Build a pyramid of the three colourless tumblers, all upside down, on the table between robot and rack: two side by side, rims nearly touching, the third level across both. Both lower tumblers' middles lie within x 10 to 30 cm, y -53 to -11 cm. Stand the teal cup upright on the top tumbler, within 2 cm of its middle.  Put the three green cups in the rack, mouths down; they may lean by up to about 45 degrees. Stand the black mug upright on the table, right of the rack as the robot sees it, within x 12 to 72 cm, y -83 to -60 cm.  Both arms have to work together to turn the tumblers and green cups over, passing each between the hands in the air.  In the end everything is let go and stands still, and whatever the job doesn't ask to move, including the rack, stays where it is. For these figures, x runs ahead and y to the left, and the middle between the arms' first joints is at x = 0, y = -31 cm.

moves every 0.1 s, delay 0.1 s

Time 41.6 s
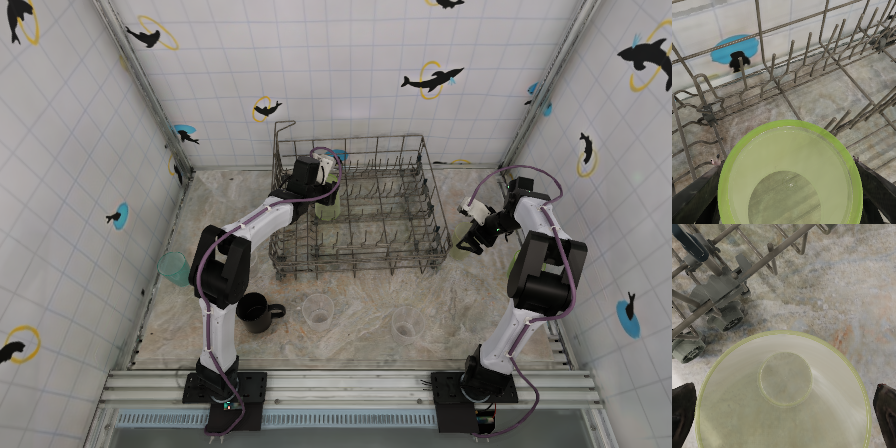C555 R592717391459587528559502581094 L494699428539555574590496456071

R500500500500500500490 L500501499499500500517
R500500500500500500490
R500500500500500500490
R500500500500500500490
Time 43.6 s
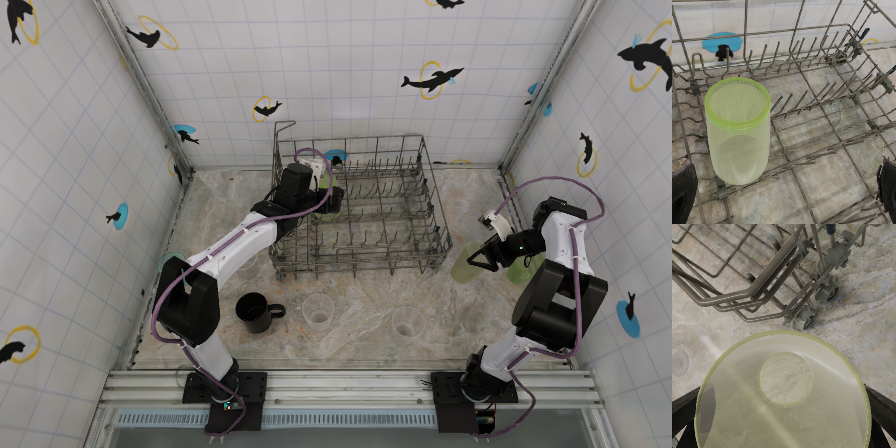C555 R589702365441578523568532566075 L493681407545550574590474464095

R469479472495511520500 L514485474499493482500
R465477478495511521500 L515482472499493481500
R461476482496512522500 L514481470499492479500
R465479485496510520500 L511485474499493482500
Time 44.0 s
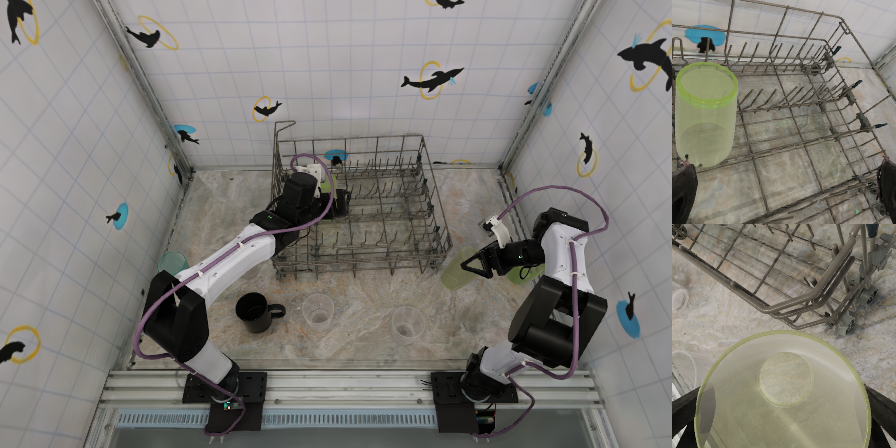C555 R582698359433570526568544558075 L497676398548545576586458471095

R460477489496510521500 L509482471499493479500
R456477493497510522500 L507480469499492477500
R462481494497508519500 L505486475500494481500
R462481494495510520500 L504485473500494479500
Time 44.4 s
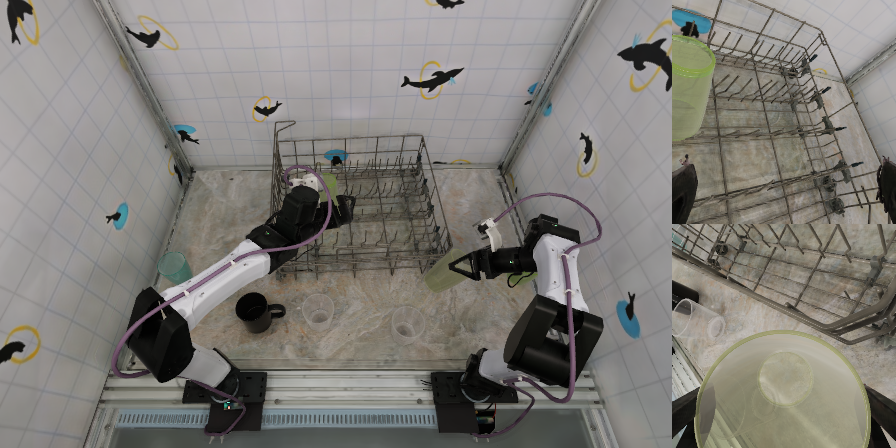C555 R572694355426561529566556550075 L500671388551538577578442477095

R459482494491511521500 L500487472500494477500
R464487493492509519500 L500492476500495481500
R462483495492510521500 L498491474500495478500
R461482498492512524500 L495491473500494475500
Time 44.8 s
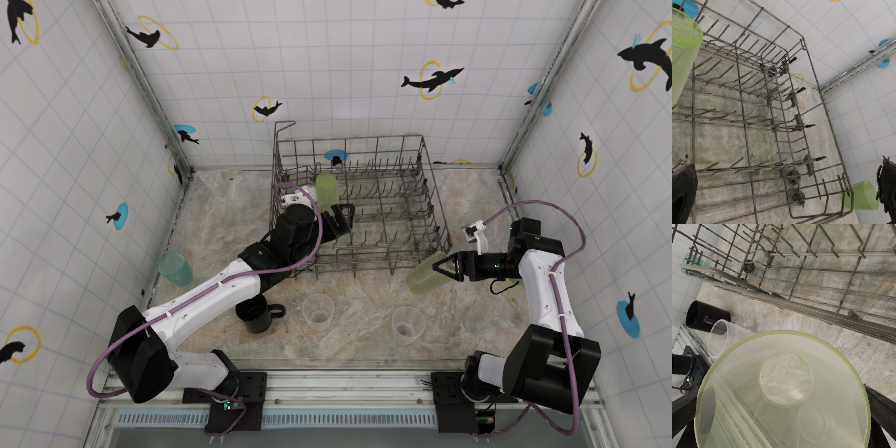C555 R561691352421553531562569539075 L499668379554530579567428482095

R456480498492512527500 L491498466499494472500
R457476500493512529500 L490498466499493470500
R461473503493512530500 L489499469499493469500
R463472503493511531500 L489502472498493468500
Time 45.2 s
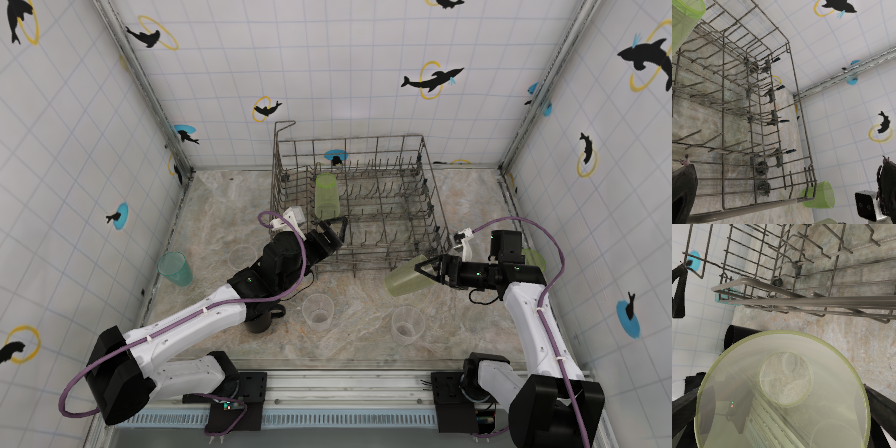C555 R549691349416541535550583523075 L496669368555520581550414487095

R465470502493511531500 L490507473497493469500
R467468502494511531500 L492509473496494470500
R480470506498510522500 L495504483498495477500
R484469508500511520500 L495504485498496479500
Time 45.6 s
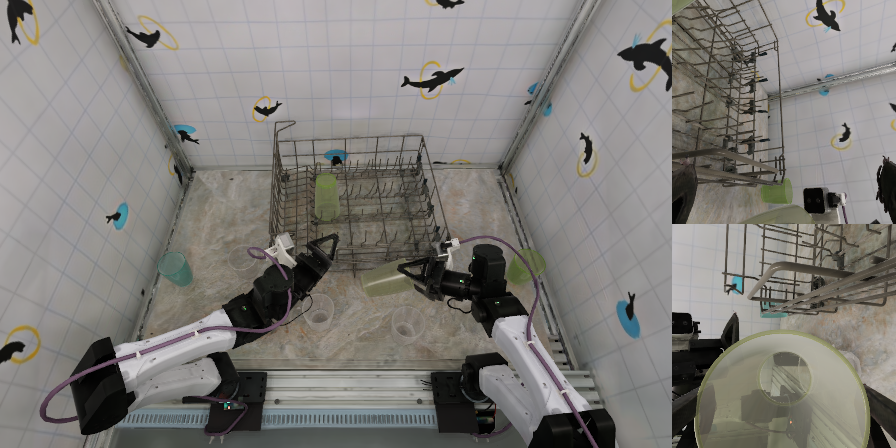C555 R537689346410524537529596507075 L493673358555510583527404493095

R486469508502511519500 L496504486498496481500
R483474503503510518500 L497509482498498483500
R489476504504509515500 L498507486499498486500
R493475506505509513500 L497505490499498489500
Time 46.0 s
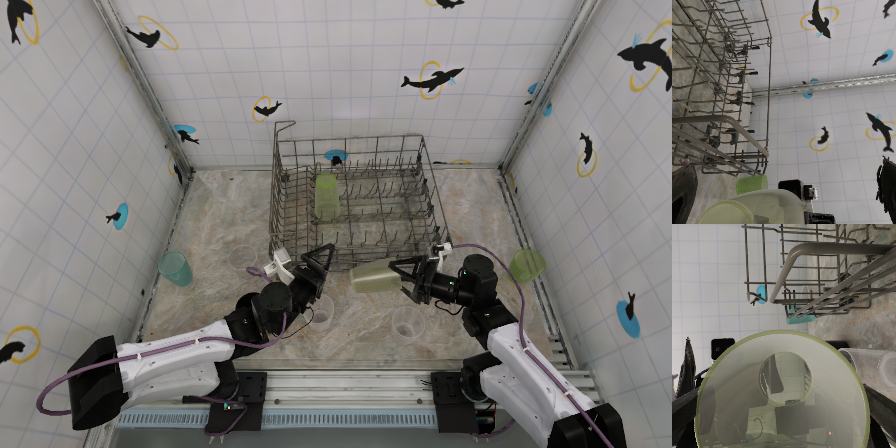C555 R531687346410515541515599498075 L493676353555504584512401497095

R496476505506509512500 L497504491499498491500
R495480503506507510500 L498505491500499493500
R496483502506506509500 L498507490500499494500
R497482502507506509500 L498509490500499495500
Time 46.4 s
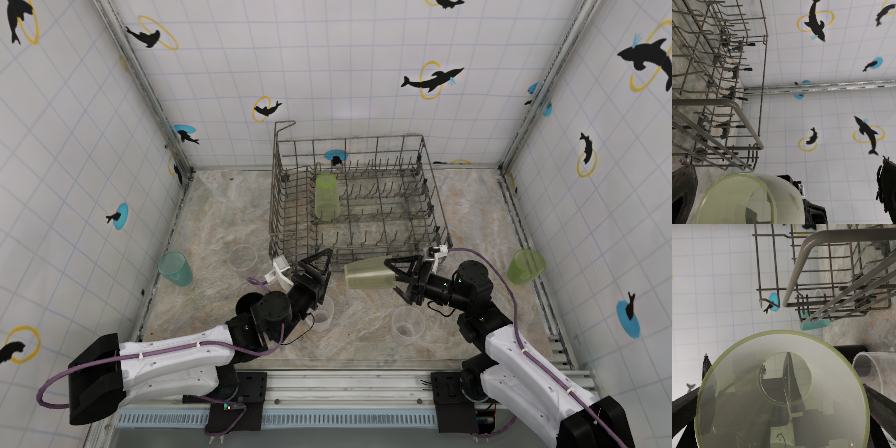C555 R528685346411510545509599494075 L493677351554501584504400498095

R496483502507506509500 L498508491499499495500
R497484501506505508500 L498508492499499495500
R499484502507505507500 L498507494500499496500
R502484503507505506500 L498507496
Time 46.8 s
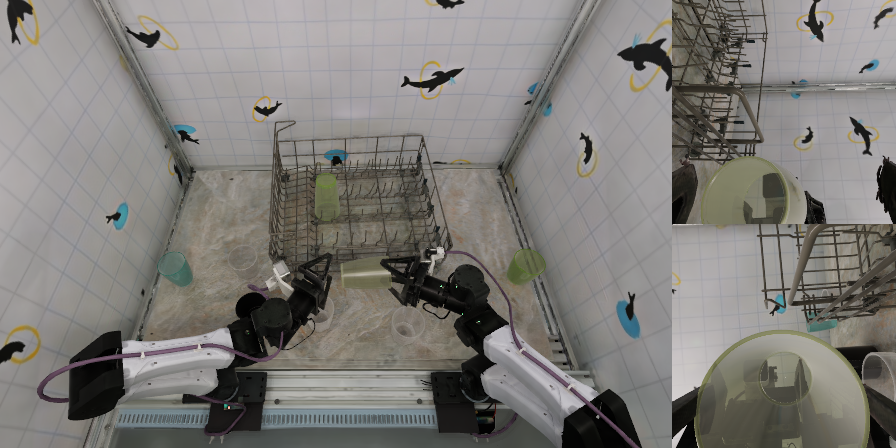C555 R525685346412508546505600493075 L493678349554500584500400500095

R503485502508504505500 L498506497
R503486501507503505500 L498506497
R502486501507502505500 L499507497
R502485500507502505500 L499508497
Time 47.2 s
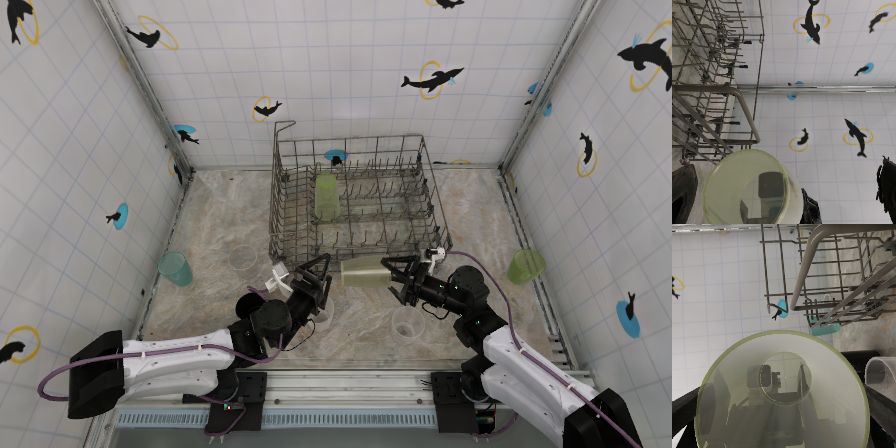C555 R526684347413507548504600493075 L492678348553498585498400499095

R501485500507501504500 L499506498
R501487499506501503500 L500504499
R500492499504500502500
R500497499
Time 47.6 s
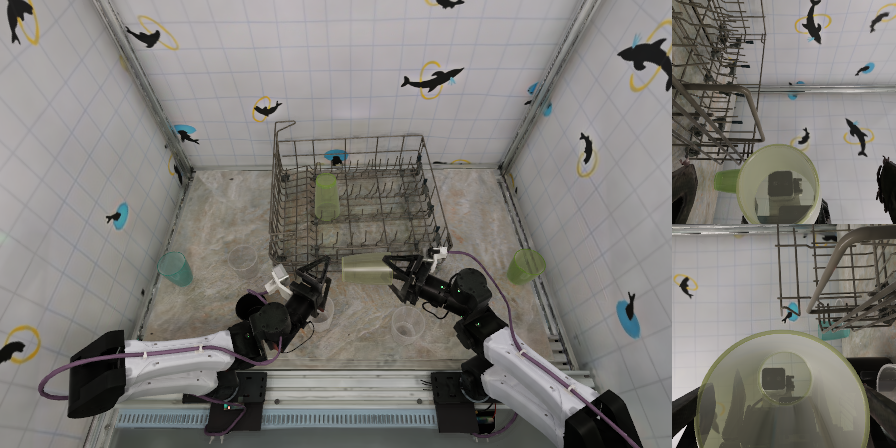C555 R526681347413501550500600498075 L492679348553498585498400499095

R500500500 L501502500
L501503500
R500502500 L501502500
R500502500 L500502500
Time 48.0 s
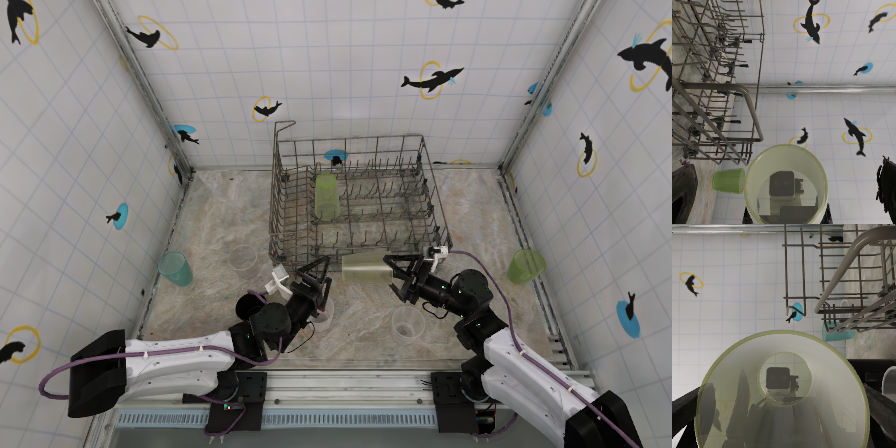C555 R526680346413499550499600500075 L492679348553498585497400499095

R500502500
R499502500
R499502500
hold
R500502500
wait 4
R496501502499504499500 L499501497500499501500
R492501503499509500500 L498502495500497501500
R485501497500509500500 L499501491500497501500
R485501495500508500500 L499501491500497501500
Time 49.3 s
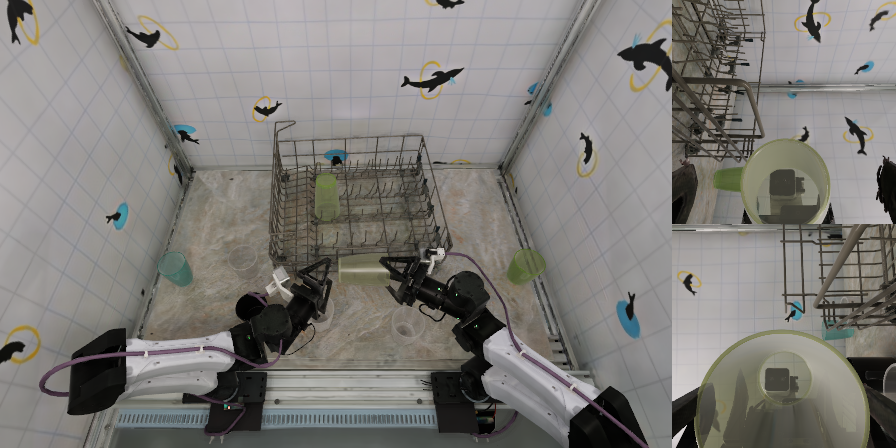C555 R523681345413500550500600500075 L493680346553498585498400499095

R492501499500508500500 L498500494
R495501500500507500500 L498500496
R496500499500505500500 L499500497500498501500
R495500496500503500500 L500500496
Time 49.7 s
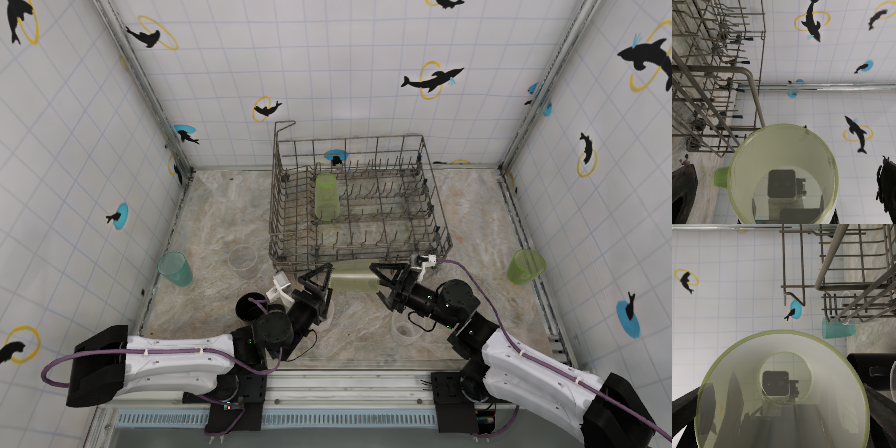C555 R518681341414500552500600500075 L493680343552498585498400499095

R496500497 L500500497
R498500499 L500500498
R498500499500502500500 L500500499500500501500
R498500498500501500500 L501500498
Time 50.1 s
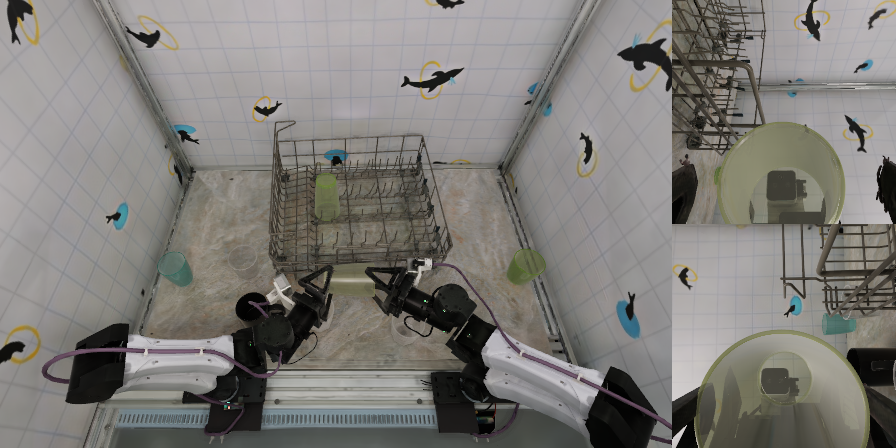C555 R516681339414500551500600500075 L493680342552498585498400499095

R497500496500499500500 L502500497
R496500495 L502500497500502501500
R497500496500499500500 L501500498
R498500498 L501500499500501501495
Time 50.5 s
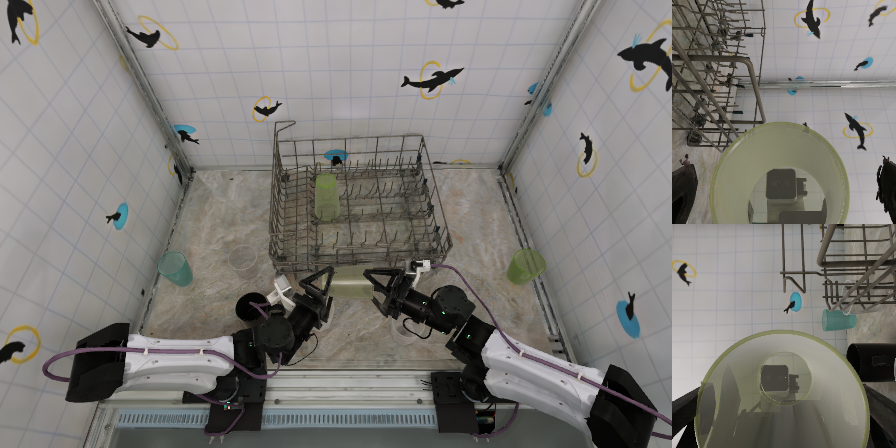C555 R515681338413500550500600500075 L494680341553498585498400499095

L501500499500501501495
L501500499500501501490
L501500499500501501490
L501500499500501501490
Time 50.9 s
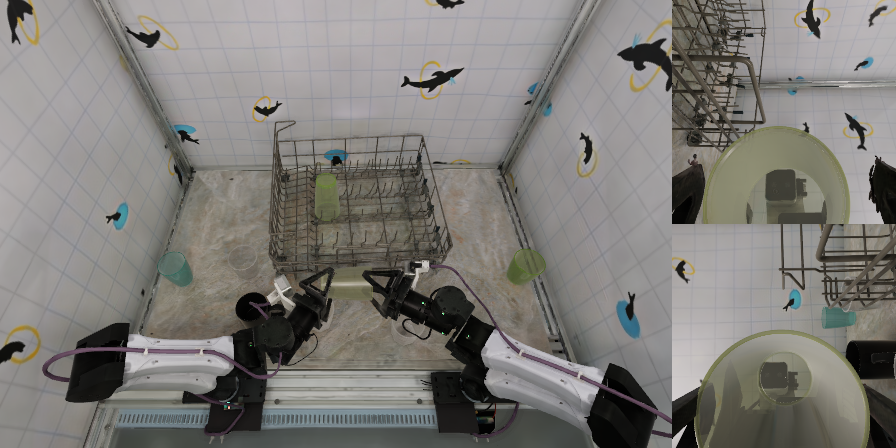C555 R514681337413501549500600500075 L494680341553498585498400499084

L501499499500501501490
L501499500500501500490
L501499500500500500490
L501498500500500499490
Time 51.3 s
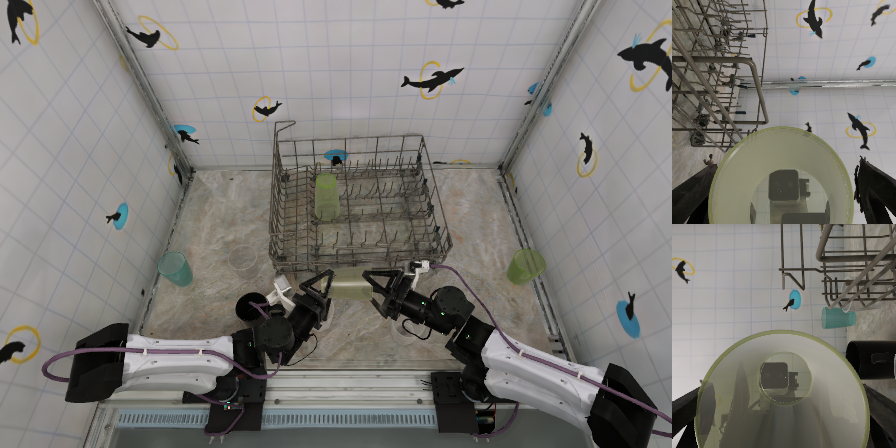C555 R514681337413501549500600500075 L494680341553499585499400499069

L501497500500500499490
L501496500500500498490
L501496500500500498495
L501496500500500498495
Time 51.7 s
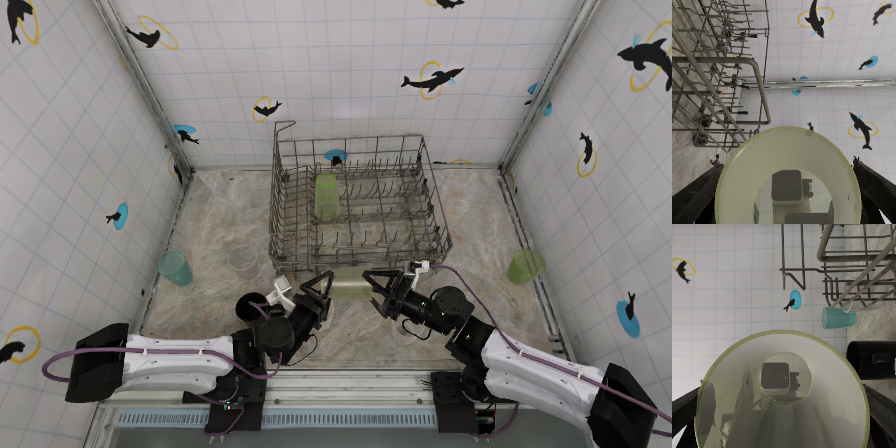C555 R514681337413500549500600500075 L494681341553499585500400499064

L501497500500500498495
L501497500500500498505
L501497500
L501497500
L501497500
L501497500
L501497500
L501497500
L500497500
L500497500
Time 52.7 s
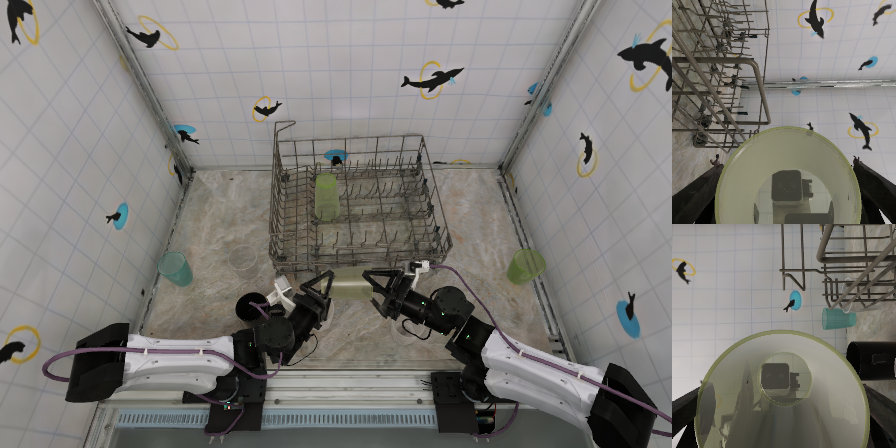C555 R514681337413500550500600500075 L494681341553499585500400499064

L500497500
L500497500
L500497500
L500497500
L500497500
L500497500
L500497500
L500497500
L500497500
L500497500
L500497500
L500497500
L500497500
L500497500
L500497500
R500500500500500500521 L500498500
R500500500500500500521 L500497500
R500500499500500500513 L500500500
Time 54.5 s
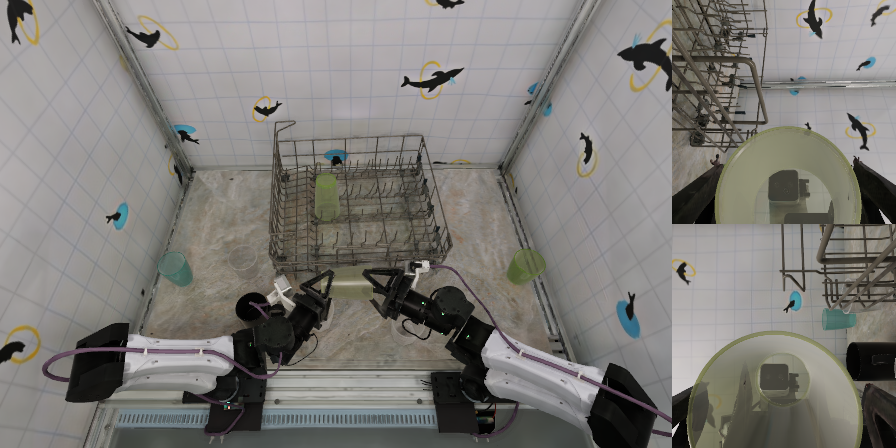C555 R514681338413500550500600500089 L494679341553498585498400499064

L500505500
L500505500
L499505500
R503504500499493498500 L504507504500505504500
R507507501498488498500 L508509508499510505500
R515509511497491496500 L509510515499510509500
